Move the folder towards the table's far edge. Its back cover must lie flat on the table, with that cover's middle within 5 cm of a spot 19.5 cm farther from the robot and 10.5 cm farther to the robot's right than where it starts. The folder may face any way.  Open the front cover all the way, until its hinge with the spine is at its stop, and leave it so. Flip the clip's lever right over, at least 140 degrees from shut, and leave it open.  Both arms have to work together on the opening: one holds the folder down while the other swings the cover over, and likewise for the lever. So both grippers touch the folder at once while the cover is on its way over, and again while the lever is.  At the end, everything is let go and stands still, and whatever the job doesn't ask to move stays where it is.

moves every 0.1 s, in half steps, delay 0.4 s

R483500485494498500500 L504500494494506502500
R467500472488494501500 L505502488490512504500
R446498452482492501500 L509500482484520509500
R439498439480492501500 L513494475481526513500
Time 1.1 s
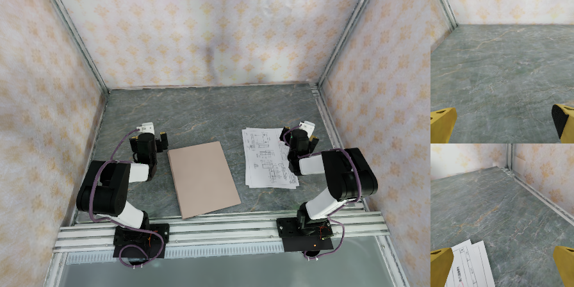C558 R596708395537537585591501459093 L430707390477541588597507522093

R453508438478496499500 L513492477483526513500
R461520432472500497500 L517496477479530513500
R460524426470500497500 L517500477477530513500
R461516430472500497500 L515496479479530513500
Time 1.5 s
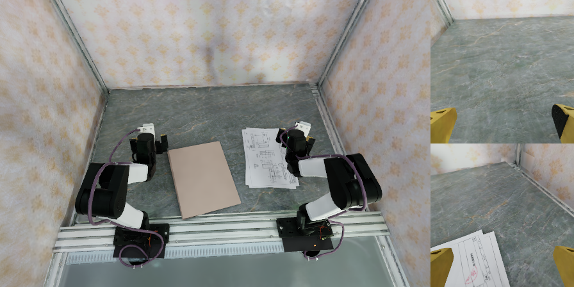C558 R589707392531541586594500466093 L431708388480546587598510518093

R459504434474502497500 L517486483481530513500
R457498436476502497500 L517480485483532513500
R457490444480502497500 L517478487484530511500
R459486442480502497500 L517480485484532511500
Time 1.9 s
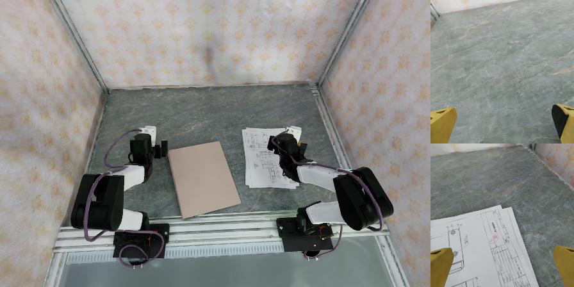C558 R578708383524551582596497474093 L433710384487555583599516505093

R461486440480504497500 L519482483483532513500
R463484442482504497500 L517482483482532511500
R463486440482504495500 L517480481482532511500
R463488440480502495500 L517480479482532511500
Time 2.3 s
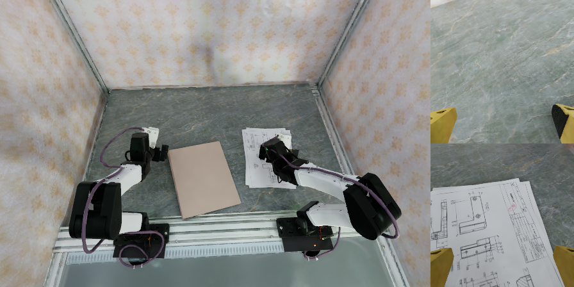C558 R567710374518562576598495481093 L434710380495563577597521490093

R465490444480502493500 L517482479482530511500
R463492442480502493500 L517482479482532511500
R459496438478500493500 L515482479482532511500
R459496440478500493500 L515482479482532511500
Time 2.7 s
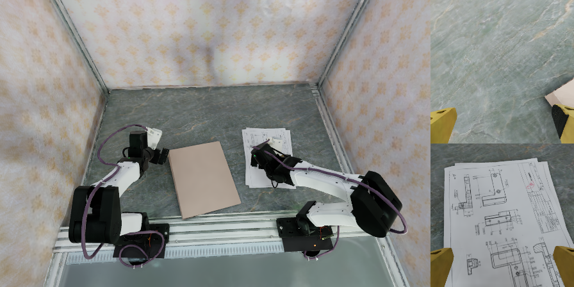C558 R557709365513571569599494487093 L436711377501571570594523475093

R457496438476498495500 L515484479482532511500
R457496436476498495500 L515486477480532511500
R459498438476496495500 L515490477480530509500
R457500436474496495500 L515494477478532509500
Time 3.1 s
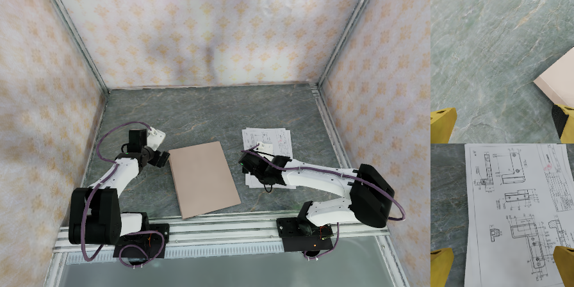C558 R547709356510577563599493492093 L438711374506578562588525460093

R455500434474496493500 L517498475474532509500
R457498436476494493500 L517500475476532509500
R455500436476494493500 L517498473476532509500
R457502434474494493500 L517500469474534509500
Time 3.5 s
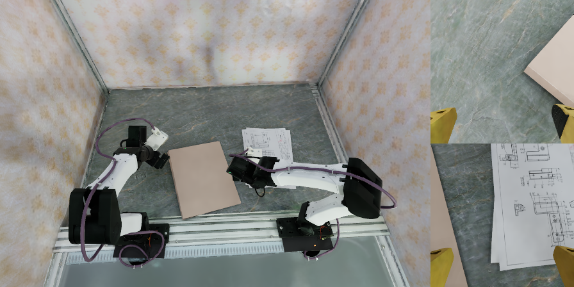C558 R537709348507584554600493498093 L439710371508583554581526448093

R457504438476494493500 L519498471474532507500
R457506436476494493500 L524502465474534507500
R455508434474494491500 L530504457474536507500
R459506438476494491500 L530506455474534507500
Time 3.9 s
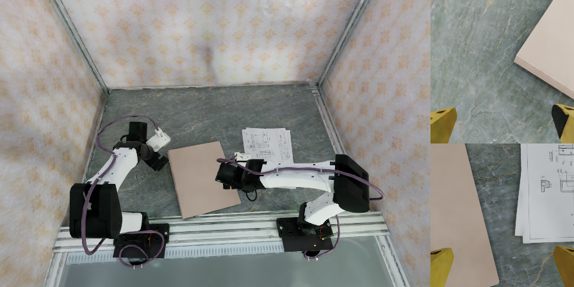C558 R527709339503589545600494505093 L440710368509589544573524436093

R457508436476492491500 L526508457472532509500
R457510432476492491500 L522510459472532509500
R459512436476492491500 L516508463474530511500
R457514434476492491500 L512510461474532511500
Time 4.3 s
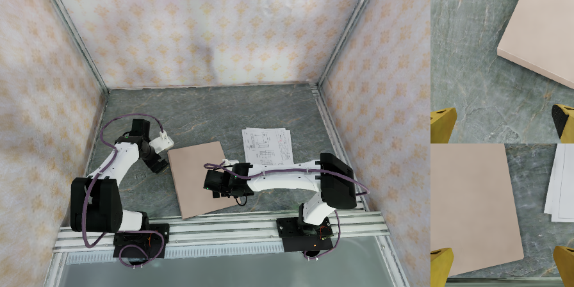C558 R517711330500594534599496511093 L442711365510594533562520424093

R461514436476492491500 L510510463475530513500
R463514438478492491500 L508510464475530513500
R482510453484494491500 L505504470481522513500
R488508461485496489500 L503500474482520511500
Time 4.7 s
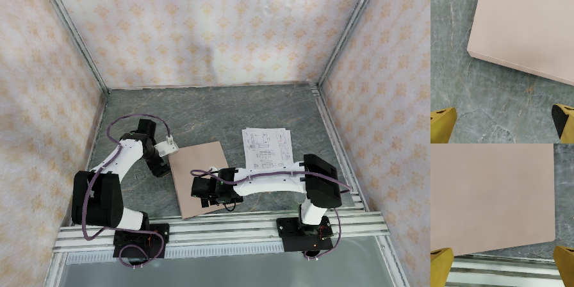C558 R507713321497597523598498518093 L445714361511597522551513415093

R490506464485496489500 L501498476482518511500
R486506467488496491500 L501500476482518511500
R492506466487496489500 L501500476484516511500
R499504470489496488500 L499498474484514509500
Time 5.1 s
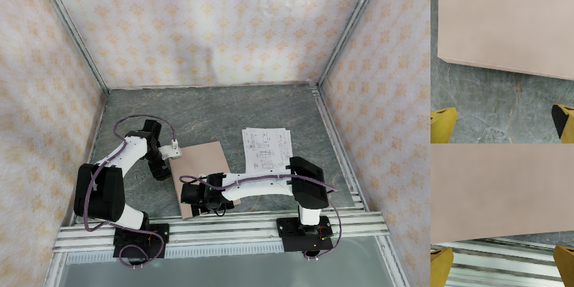C558 R499715314496599514597501523093 L447716357509599512541508409093

R501504474491496488500 L499498478486514509500
R503504476493496488500 L497498480486512509500
R505504476493496488500 L499496480486512509500
R503506476493496488500 L499496480486512507500
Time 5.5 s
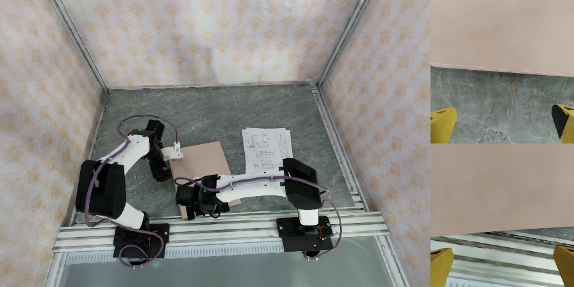C558 R495716310495600508597503524093 L448717356507599508535505407093

R507504480493496488500 L499494480486512507500
R509504484495498488500 L497494480488510507500
R513502485497498488500 L497494480490508506500
R515500487497498488500 L497492482490506506500
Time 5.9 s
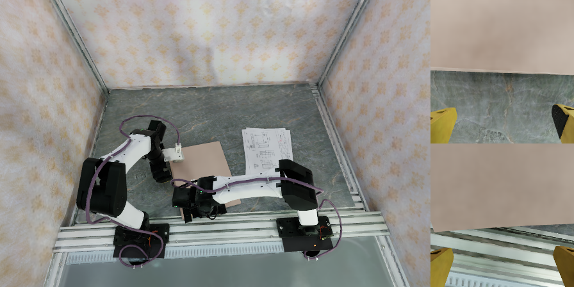C558 R492717308495600505597504526093 L448718355506600505532503405093

R516500489497498488500 L497494482490506504500
R516500489497498488500 L497494482490506504500
R516500491497498488500 L497494482490506504500
R516502491499498488500 L497492482490506504500
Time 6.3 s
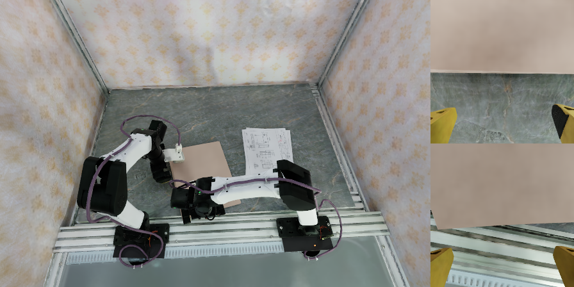C558 R491717307495600504596504526093 L448718355505600504531502405093

R518502491499498488500 L497494482490506504500
R518502491499498488500 L497494484492506504500
R518502491499498488500 L497494486492504504500
R518502491499498488500 L497494486492504504500
R518502491499498488500 L497494488492504504500
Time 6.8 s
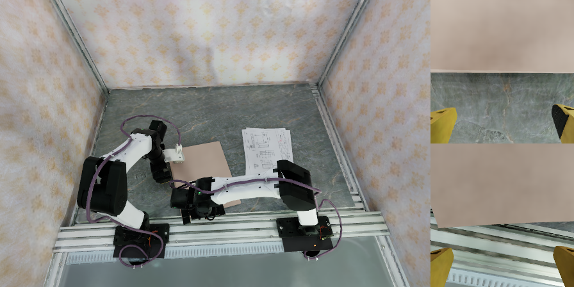C558 R491717307494600503596504526093 L448718355505600503530502405093

R514502493500498490500 L497494488492504504500
R512500495500500492500 L497494488494504504500
R508500500 L497496488492504504500
R506500500 L497496488492504504500
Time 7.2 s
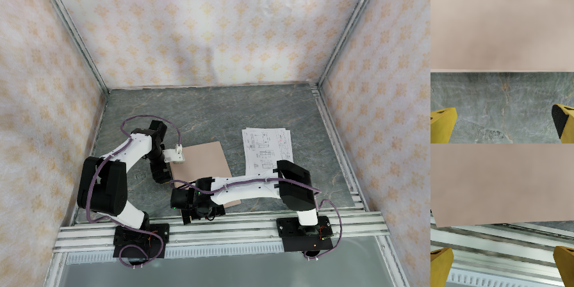C558 R492717306496600503596503526093 L448718354505600503530501405093

L497496488492504504500
L497494488494504504500
L497494488494504504500
L497496488494504502500
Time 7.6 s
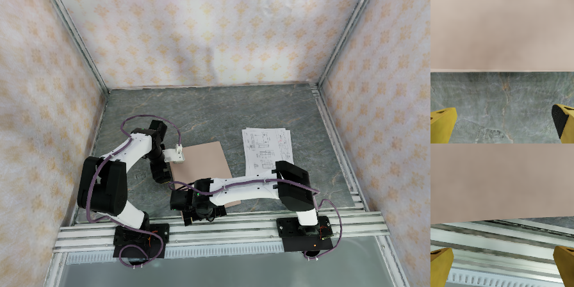C558 R493717306499600503596500527093 L448718354505600503530501404093

L498496490494502502500
L498496492
L498496492
L498496492
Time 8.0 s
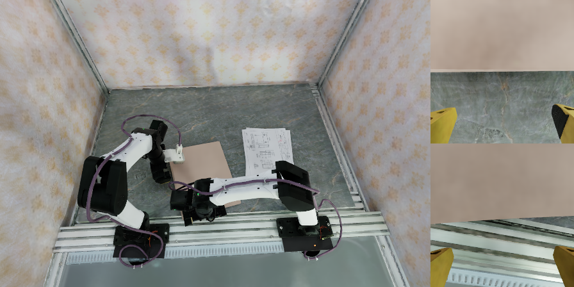C558 R493717306499600503596500527093 L448718354504600502529501404093

L498498492
R500508500 L500506490
R502518502 L502516490
R502530506500498500500 L506526490
R502540510 L512534489496498502500
R501550516 L518544491
R501558522500496500500 L522548495
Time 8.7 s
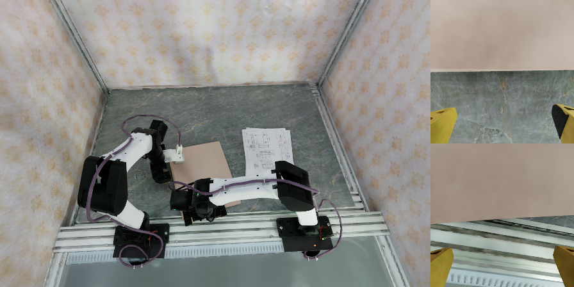C558 R493718305500600503596499527093 L448718354504600501529500404093

R496546540500498502500 L521536517500496500500
R493532558 L516522539502496496500
R491518574500504504500 L511510564504500494500
R490514581500504504500 L512500586508502490500
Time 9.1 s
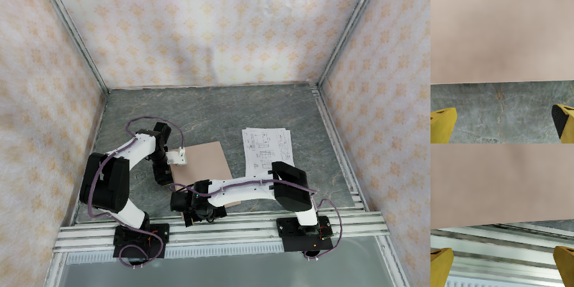C558 R493721305501600503596498527093 L451722353503600499526498404093

R486510587502506504500 L515496597509506486500
R482504591502506506500 L514498595507508484500
R487500569502502506500 L513498567503508484500
R493502570504502504500 L519498563501510484500
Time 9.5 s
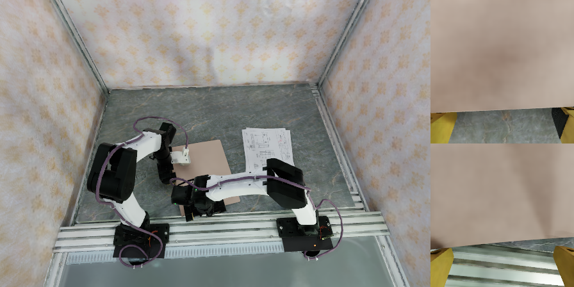C558 R493725312502600502597497525093 L453726358503600498526497403093

R497502572502502502500 L521498567501510482500
R497504570 L519500561499510482500
R504504578502504502500 L521502561497510482500
R508502580502504500500 L525502561495510482500
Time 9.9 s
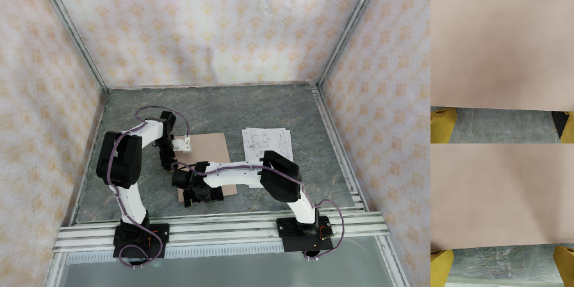C558 R492726323501600502598499519093 L454726372507600502523500403093

R507502570 L525502553493510482500
R511502574502504500500 L529502553493510482500
R520504575502504500500 L532502551491510482500
R519504565 L530502543491508482500
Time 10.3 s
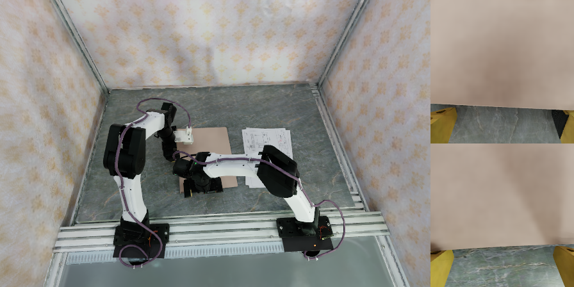C558 R491726333500600502599500515093 L457726385511599505518503402093

R525504569502504500500 L538504542491510482500
R531504571502504498500 L544504540489510480500
R527504557 L539506528489508484500
R535504556502502498500 L545508522487508483500
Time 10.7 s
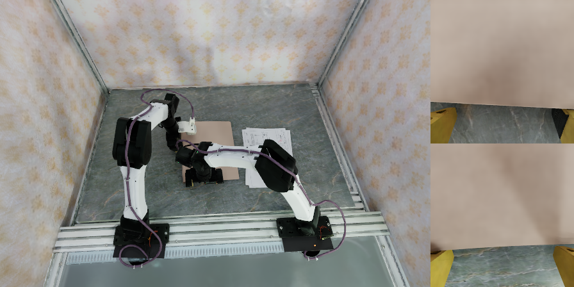C558 R492726343500600502599500511093 L461726397517598506513504401093

R542504550502502498500 L557508513485510485500
R552504546 L569506513487510483500
R560504539504502500500 L576508502487510483500
R549488518 L557508483485506485500
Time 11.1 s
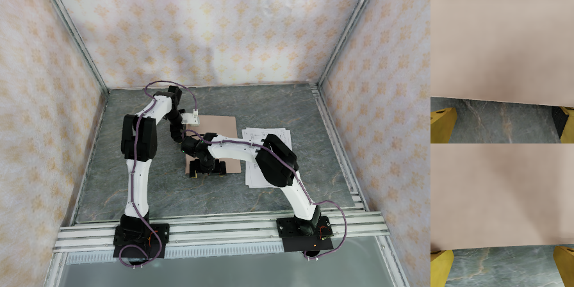C558 R495726351500600502600500507093 L465726408521597507511505401093

R532466502506496500500 L537508478485502489500
R535454524508496506500 L521508477488500491500
R546444550513498511500 L515506481488500491500
R555440565515500513500 L515508483490500490500
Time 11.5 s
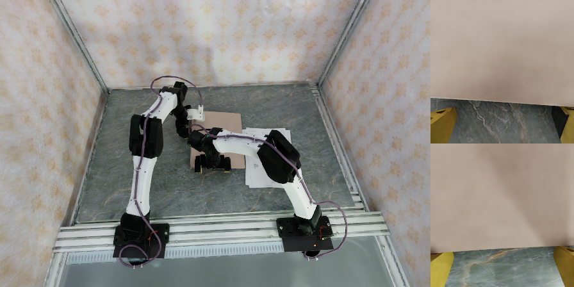C558 R501727356501600500600499503093 L472726414525597506506504400093

R558448579515500515500 L515508483490498490500
R554458584517498517500 L513508485490498492500
R550466584517496519500 L513508485490498492500
R533470565515494517500 L513508485490498492500
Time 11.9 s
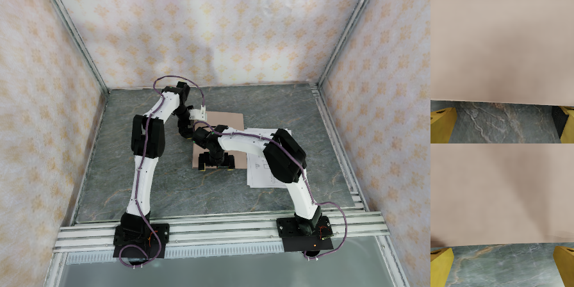C558 R505724359499600501600501503093 L474726413526596504505503400093

R525468571517494519500 L513508485490498492500
R524468577517494521500 L513508485490498492500
R526466589519494525500 L513508485490498492500
R522466577517494523500 L511508487492498492500
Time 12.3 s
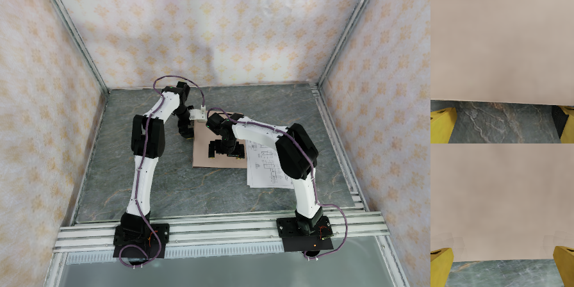C558 R514720370495600505600505499093 L474726413527596504505503400093

R516466581519494521500 L510506490494498494500
R510466588519492521500 L508504494
R506466594521492523500 L506504494
R513478604519494521500 L504504494
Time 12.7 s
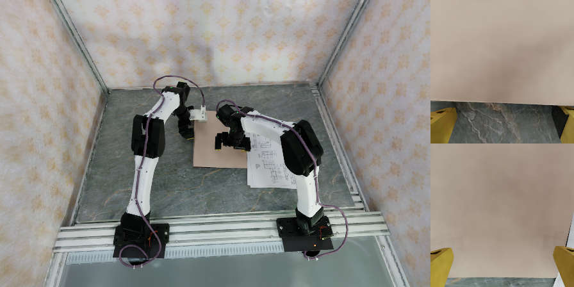C558 R521719379491599507600509498093 L475726412528596502505501400093

R521496605517496517500 L504504494
R517504597515494515500 L504504494
R515502597515494517500 L504506494
R515496603517494517500 L504504494
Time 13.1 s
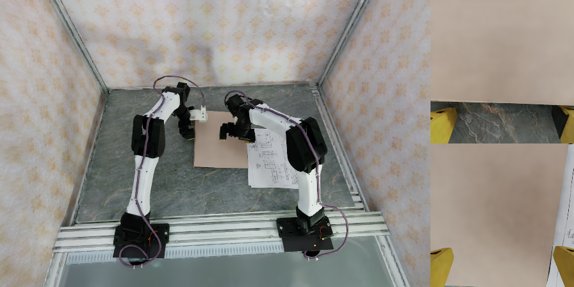C558 R524715390484598512599516498093 L476726412529596501506500400093

R515492601517494517500 L504504494
R519494601517494517500 L504504494
R521498599515494515500 L504506494
R520498591515494515500 L504506494
